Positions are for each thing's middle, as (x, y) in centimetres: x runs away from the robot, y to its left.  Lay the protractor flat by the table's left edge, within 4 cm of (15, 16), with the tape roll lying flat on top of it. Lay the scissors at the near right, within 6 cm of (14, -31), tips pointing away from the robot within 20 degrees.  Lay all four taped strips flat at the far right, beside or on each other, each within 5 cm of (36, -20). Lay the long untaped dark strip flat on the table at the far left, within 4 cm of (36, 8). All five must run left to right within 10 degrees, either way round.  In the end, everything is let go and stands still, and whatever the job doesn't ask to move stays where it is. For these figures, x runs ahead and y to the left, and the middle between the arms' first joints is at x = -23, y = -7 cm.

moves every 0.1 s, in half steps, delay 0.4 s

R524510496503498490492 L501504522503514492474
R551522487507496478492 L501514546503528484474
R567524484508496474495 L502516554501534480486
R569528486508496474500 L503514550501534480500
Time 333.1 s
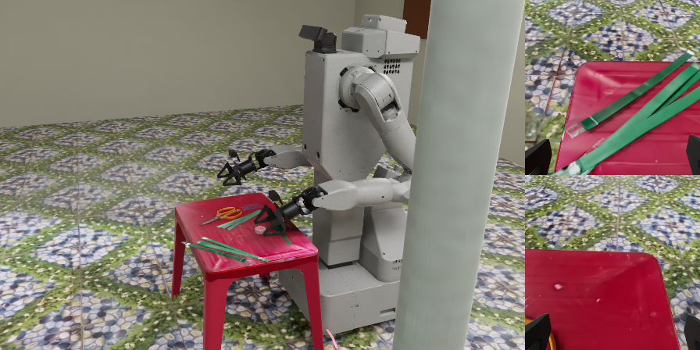C520 R454687751413536467464500593089e606673802 L498690641414541470466497594090e645673698

R567526490508496474500 L503512550499534480500
R565526488510496475500e523486516 L501512550497534480500
R565524488510496475500e521486515 L501512550497534480500
R567524486508496472500 L501512546495534482500
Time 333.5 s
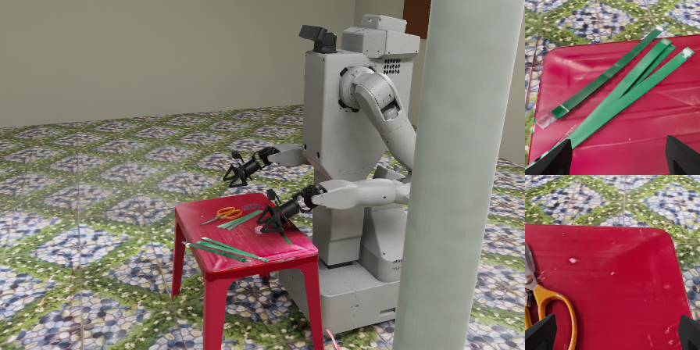C520 R461689749418546466463501593081e608672802 L498693648414549484480497598062e647673691

R565524490508496474500 L503512544493532482500
R565526488508496474500 L503514544493532482500
R559532486508496476500 L501512546493534482500
R551536489507496480500e481492571 L501512542491534481500
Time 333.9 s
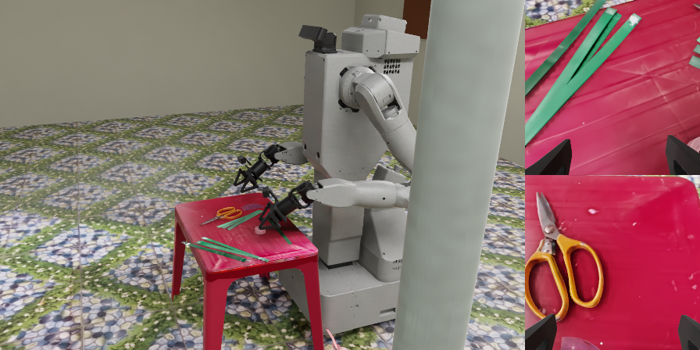C520 R475695747430564469461503592081e614669803 L498695661422562507507498600062e647672674

R530540496503496488500 L499512540487532483500
R518544505507494492500e474496564 L500514536487530485500
R510534507e481498545 L501508520493518490500e438438320
R506512494 L502512506493512490500e431428321
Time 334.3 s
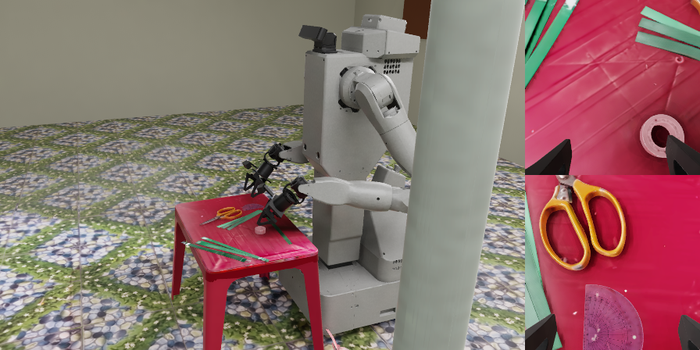C520 R485699745440575471460504592081e617667803 L498697671432570521527498596062e643672660

L504520502491514487500e428430341
L504524504489516487500e428440369
R504500498e491498521 L502522500489514489500e436450402
R504500498e488498527 L499514492492510493500e456464435
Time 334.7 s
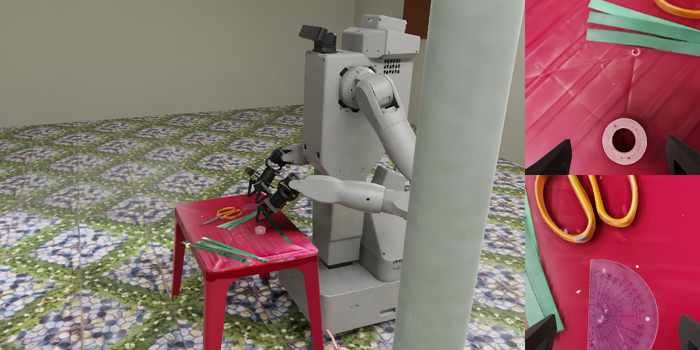C520 R489707745445579473460504591081e613667813 L498699681442576530546500589062e634668639

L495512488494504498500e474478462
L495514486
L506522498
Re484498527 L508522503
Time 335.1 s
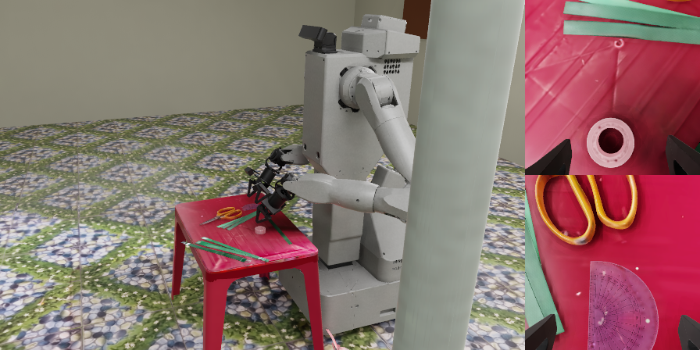C520 R489707744445579472460505591081e612667814 L499702685450581531553500585062e625660621

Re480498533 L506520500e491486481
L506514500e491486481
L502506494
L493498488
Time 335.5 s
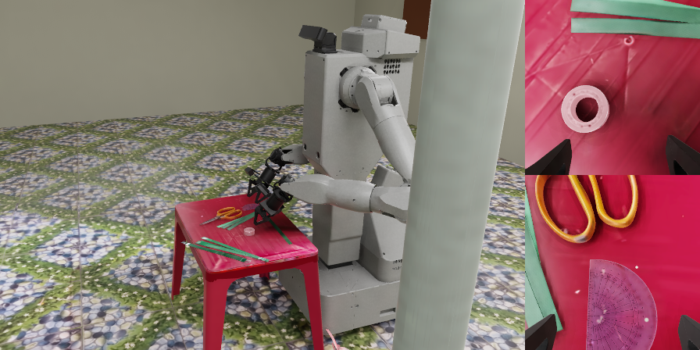C520 R489707744445579472460504591081e611667817 L497703683449581529553503585062e621658616

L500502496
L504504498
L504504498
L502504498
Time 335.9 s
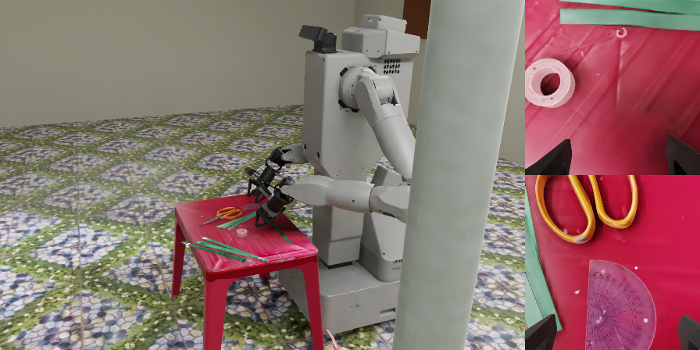C520 R489707745445579472459504591081e609666820 L499706684451581530554501584062e621656615

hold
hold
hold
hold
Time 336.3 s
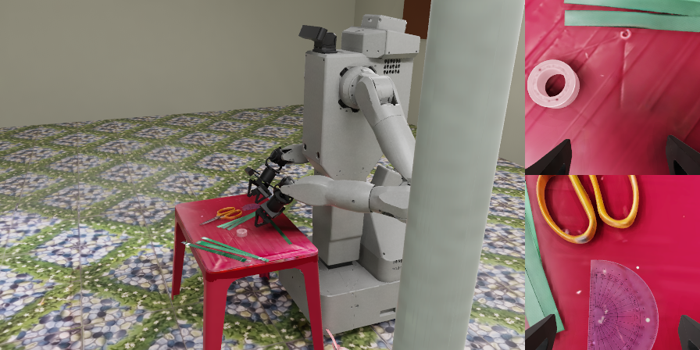C520 R489707744445579472459504591081e609667820 L498705683450581530553502584062e620656614

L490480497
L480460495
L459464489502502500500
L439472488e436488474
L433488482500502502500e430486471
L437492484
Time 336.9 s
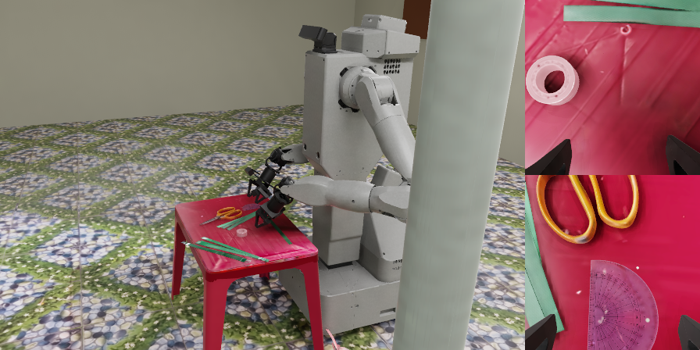C520 R489707744445579472459504591081e609667820 L499705683452582529554501584062e619656614

L449490481
L461498489e461488483
L472508500e463486484
L476508498502504500500
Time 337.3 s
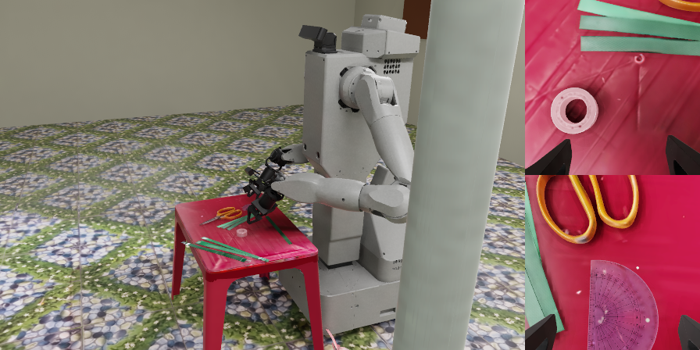C520 R489707744445579472459504591081e609667820 L490701681453582532556500583062e610655611

L469498482
L481504489
L494512500e485486487
L502516506e485484485
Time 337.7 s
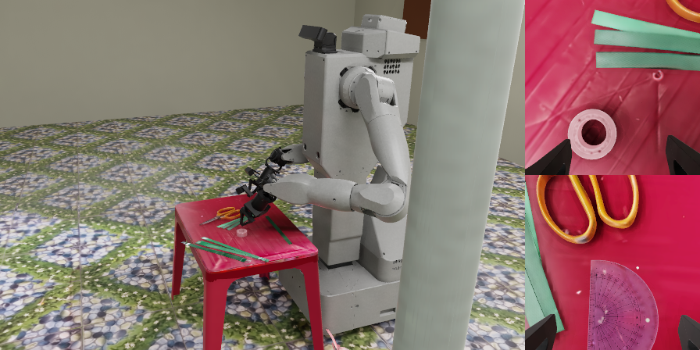C520 R489707744445579472459504591081e609667820 L485703681453582533556499583062e604653608

L500512498
L487500487
L492500495
Le492492493
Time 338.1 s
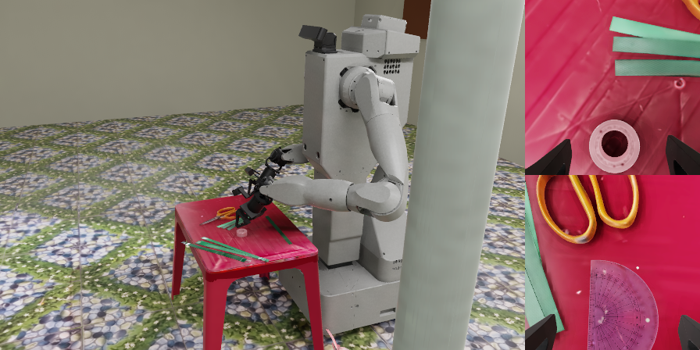C520 R489707744445579472459504591081e609667820 L481705680453582533557500582062e600651607

Le492492493
L496496500
L494496496
L496496498
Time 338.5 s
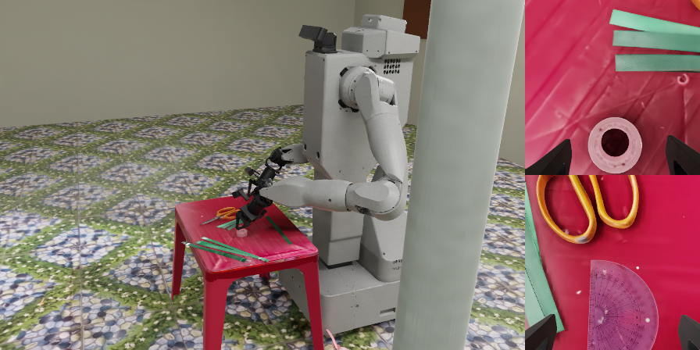C520 R489707744445579472459504591081e609667820 L481706678452582532557501582062e600650606

hold
hold
hold
R492512501498498500500
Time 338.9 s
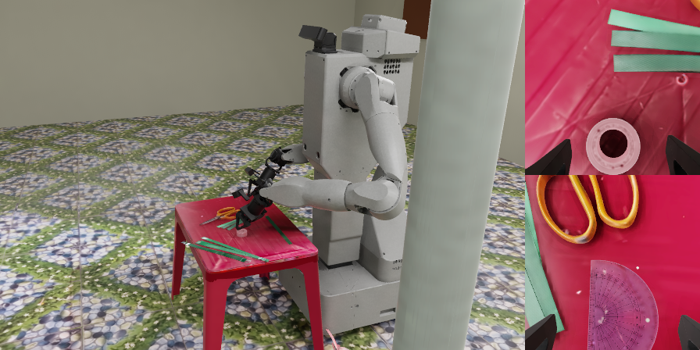C520 R489707744445579472459504591081e609667820 L481706679452582532557501582062e599649605

R486524503498496500500
R490530503
R496530504e476498529 Le487482485
R500522500e478498531 Le483478481
R498518504 L494496494
R493512508 L489510491
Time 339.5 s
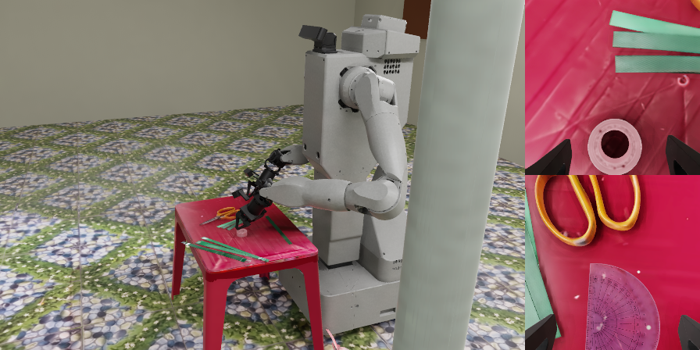C520 R488709744445578470458505591081e607667822 L480706679452582532557501582062e599649605

R498510502 L496534500
R500510500500500500495e482496523 L504542502e484492493
R500512502502500500495e476496529 L505536508e482490493
R498512504502498502493 L500520504
